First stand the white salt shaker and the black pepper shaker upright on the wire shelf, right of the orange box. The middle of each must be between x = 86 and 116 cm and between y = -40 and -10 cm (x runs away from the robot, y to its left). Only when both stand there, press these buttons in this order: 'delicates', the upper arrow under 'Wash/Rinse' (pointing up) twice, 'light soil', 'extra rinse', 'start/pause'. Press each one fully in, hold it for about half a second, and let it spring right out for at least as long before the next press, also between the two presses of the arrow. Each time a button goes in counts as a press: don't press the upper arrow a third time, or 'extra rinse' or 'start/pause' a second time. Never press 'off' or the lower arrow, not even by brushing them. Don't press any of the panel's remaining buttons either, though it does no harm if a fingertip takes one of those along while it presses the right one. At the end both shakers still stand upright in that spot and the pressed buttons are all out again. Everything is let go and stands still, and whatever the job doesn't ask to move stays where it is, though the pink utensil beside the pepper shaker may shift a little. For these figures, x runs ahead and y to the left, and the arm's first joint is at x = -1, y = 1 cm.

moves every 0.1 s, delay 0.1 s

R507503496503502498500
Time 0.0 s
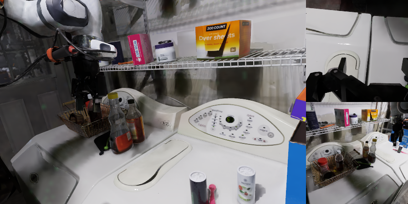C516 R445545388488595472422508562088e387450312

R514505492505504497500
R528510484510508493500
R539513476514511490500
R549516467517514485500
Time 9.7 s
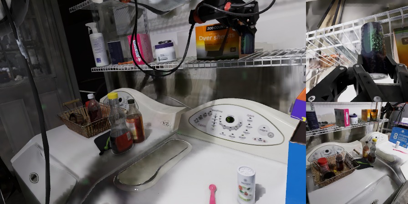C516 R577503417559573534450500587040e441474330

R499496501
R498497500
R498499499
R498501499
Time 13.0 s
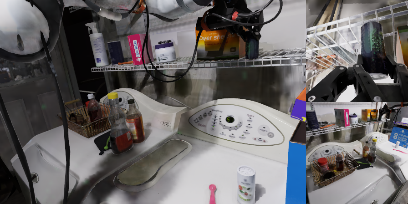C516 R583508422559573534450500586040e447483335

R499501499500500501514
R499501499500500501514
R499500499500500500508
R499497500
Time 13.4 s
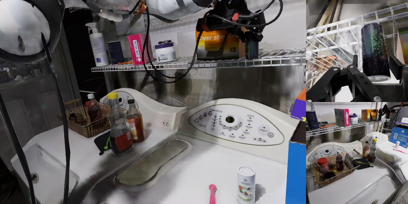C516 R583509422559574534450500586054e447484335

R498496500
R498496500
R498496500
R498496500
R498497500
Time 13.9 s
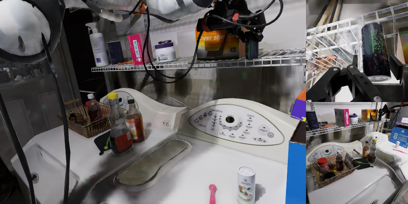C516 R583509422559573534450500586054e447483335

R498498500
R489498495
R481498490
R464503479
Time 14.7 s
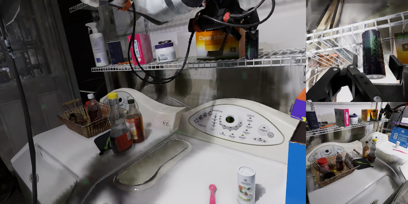C516 R575507416562570535450501587054e438471328

R434579446499514502500
R439580443499515501534
R443574443500515500534
R448567442501516499531
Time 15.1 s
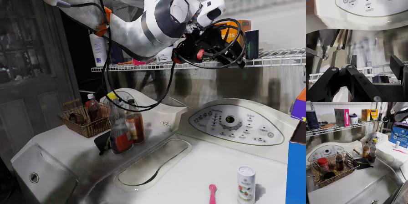C516 R561529403566571526462502593061e426461323

R453560443502516499522
R464541459503512500514
R467539461503512500505
R476525475503509500500
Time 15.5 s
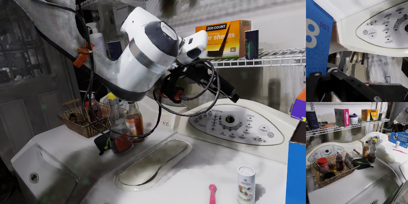C516 R550548385570570515477502597088e420458322

R475532469502510499500
R480524478502508499500
R477534468502511499500
R475542459502514498500
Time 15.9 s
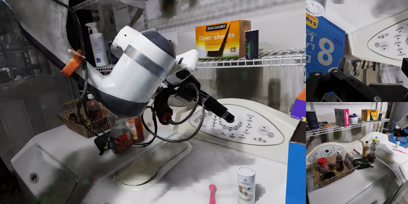C516 R544557377572569510486501599088e418457321

R478543451501516498500
R482539449500516498500
R491526452500515498500
R498517454500513498500
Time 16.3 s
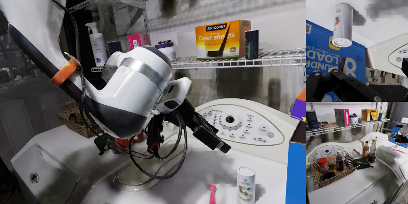C516 R539570362573568498502500600088e418457320

R503509463500510498500
R504504470500507499500
R503502482500504499500
R501502491
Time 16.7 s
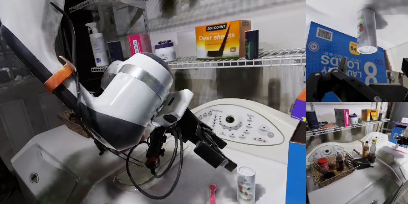C516 R541572353573567492510500599088e419457320

R499502497
R499502499
R499502499
R499502499
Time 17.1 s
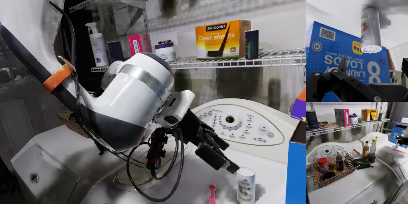C516 R541572351573567492511500599088e419457319

R499502499
R499501499
hold
hold
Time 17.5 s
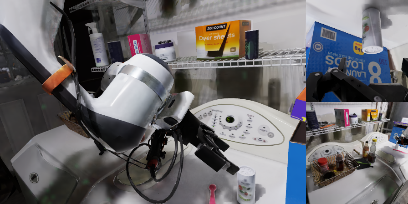C516 R541572351574567491512500599088e419457319

hold
hold
hold
hold
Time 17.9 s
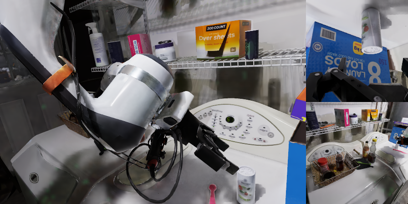C516 R541572351574567491511500599088e419457319

hold
hold
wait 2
R504509500
R510517500
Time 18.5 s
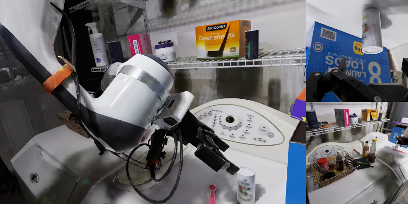C516 R541572351574567491512500599088e419457319

R517529500
R524539501
R527539503
R527536505
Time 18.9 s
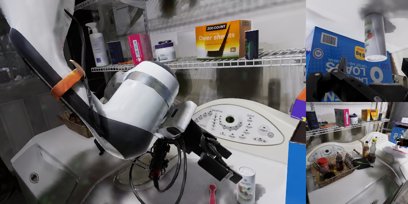C516 R543580349574567491512500599088e424460321

R522525506
R516515506
R512507505
R509503504
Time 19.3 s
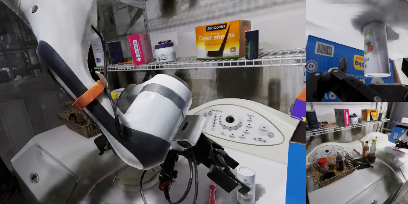C516 R547585350574567491512501599088e430464324

R508502503500500499460
R507503503500500499460
R505504502500500499460
R504504502500500500460
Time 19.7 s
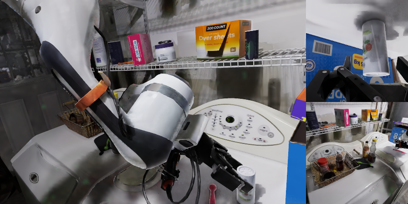C516 R548585351574566491512500599066e430464324

R502503501500500500460
R501501500500500500460
R500500500500500500460
R499499500500500500460
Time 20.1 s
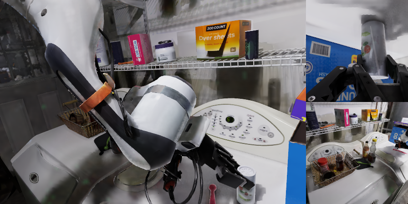C516 R549586351574566491512500599041e431465325

R499499500500500500460
R499499500500500500460
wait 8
R499489500
R499480501
R495469514500497500490
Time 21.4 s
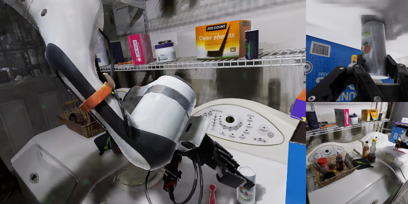C516 R549586351574566491512500599041e430464325

R490460526500494501490
R486457539500492501490
R483457546500490501490
R489449545499489501490
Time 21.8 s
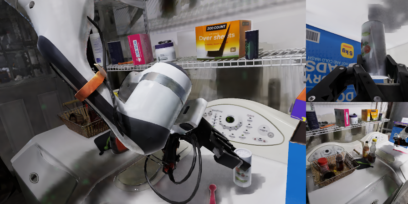C516 R548575361575565496506499600041e426462324

R497441542499487501490
R507431537499487501490
R515424535499486501490
R520420533499486500490
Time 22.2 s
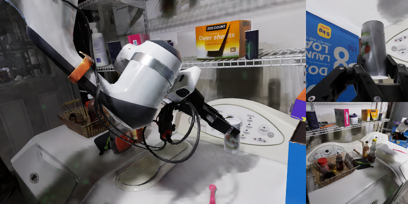C516 R549557374575566504495499600041e421458322

R522420533499486499490
R525421529499486499490
R527421526499487499490
R531421521499488499490
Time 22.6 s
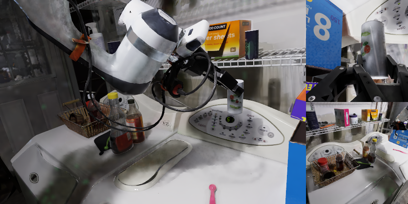C516 R555536383574566512485499599041e417457320

R533422517498490499490
R537424515498490499490
R541426515498490499490
R553441520498490500490
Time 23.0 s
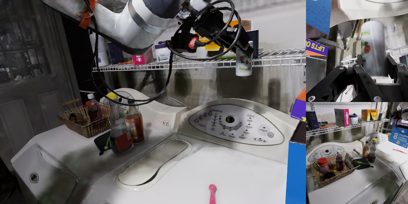C516 R565508389573565521474499596041e419457320

R565457525499490500490
R575483531500490500490
R581502535500490500490
R578515534500491500490
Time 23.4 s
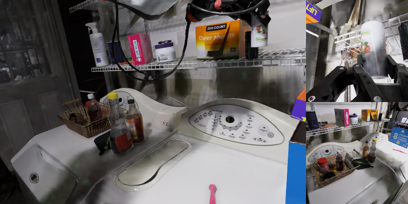C516 R580497395572565525466501594041e430465324

R573519533501491500490
R558514527502493499490
R545507521502494499490
R529500515502496499490
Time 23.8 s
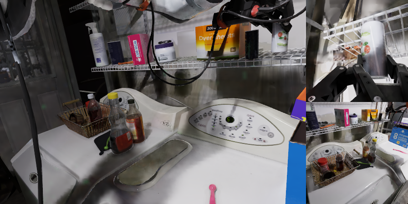C516 R596504401570566529461501592041e446479329

R517495512501496499490
R508494511501497499490
R503495510500497500490
R501497510500497500490
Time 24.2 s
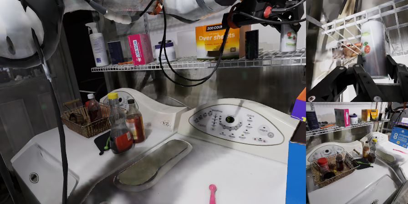C516 R600503402570565530461500592041e451486331

R501499509500497500490
R502499507
R502499503
R502499500
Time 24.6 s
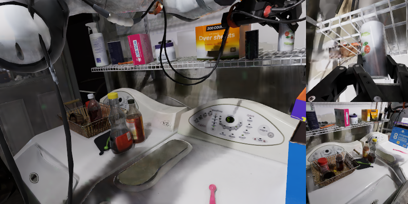C516 R600503405569565532458500591041e452488332

R501499499
hold
hold
hold
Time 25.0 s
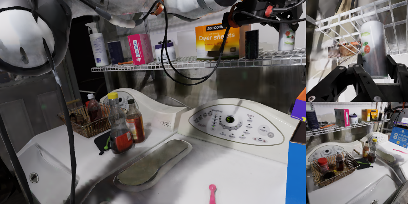C516 R600503405569565532458500591041e452489333

hold
hold
hold
R500503499
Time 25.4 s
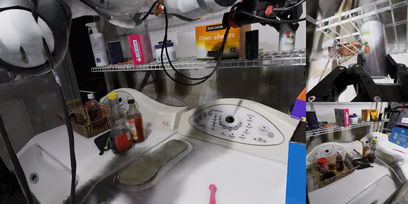C516 R601503404569565532458500591040e452489333

R501506500
R502510501
R503513502
R504514503
R504513503
R504508503
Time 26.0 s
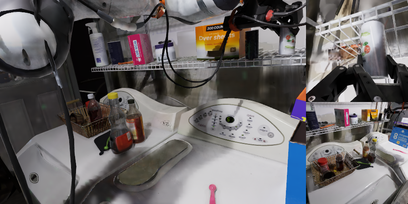C516 R601506405569566531458500591041e452490333

R504503502
R503501502
R503501502
R503501502
R503501501
R503501501
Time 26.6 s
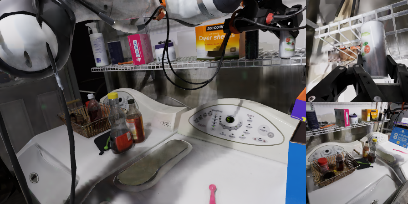C516 R601508405569566531458500591041e453491333

R503501501
hold
hold
hold
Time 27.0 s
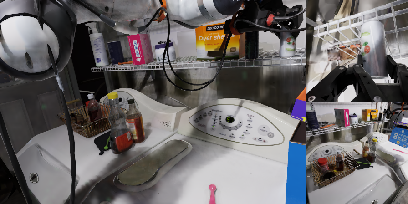C516 R602508405569565532458500591040e453491333

hold
R500501500500500501514
R500501500500500501513
R500501500500500501513
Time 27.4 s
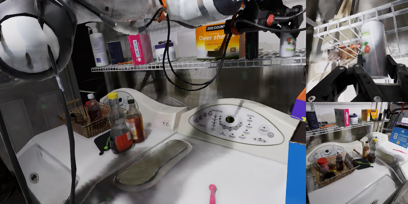C516 R602508405569565532458500591046e453491333

R500500500500500501508
hold
hold
R498500500
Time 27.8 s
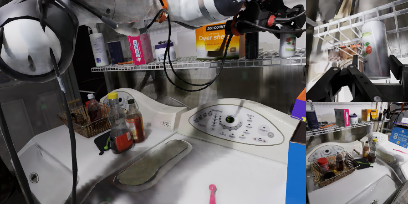C516 R602508405570564532458500591054e453492334

R497500500
R498501501
R498500501
hold
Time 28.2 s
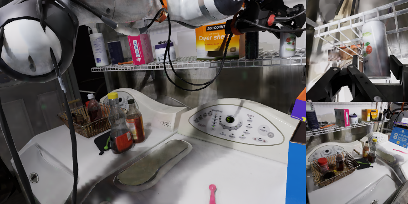C516 R602508405569565532458500591054e453492334

R490499496
R481499492
R462498483
R444496474
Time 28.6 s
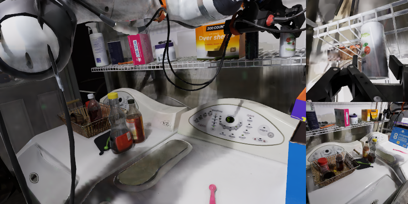C516 R601508405569565532458500591054e452489333

R424505471500499501500
R407517470499498501500
R398549481498495503500
R394584491497493504500
